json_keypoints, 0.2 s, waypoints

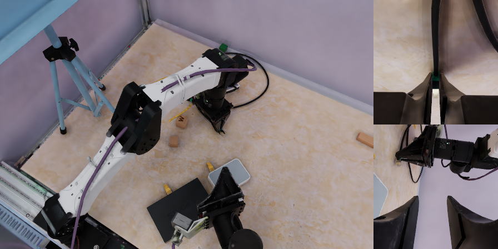R 280 23 135, 65 75 -15, 10 12 99, 39. L 459 118 16, -4 2 -100, 94 -35 -5, 8. Camera 65 -2 762, 41 24 -88, 50 -86 0
{"right": {"points": [202.6, -66.3, 153.2, 277.3, 20.0, 105.9, 283.0, 26.9, 164.0]}, "left": {"points": [463.5, 115.7, 135.4, 472.0, 113.5, 14.9, 445.5, 123.4, 16.2]}}

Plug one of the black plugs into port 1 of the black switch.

{"right": {"points": [202.6, -66.3, 153.2, 277.2, 19.9, 105.3, 283.1, 26.9, 164.6]}, "left": {"points": [458.0, 118.6, 181.6, 466.5, 115.2, 61.5, 447.8, 122.6, 61.7]}}
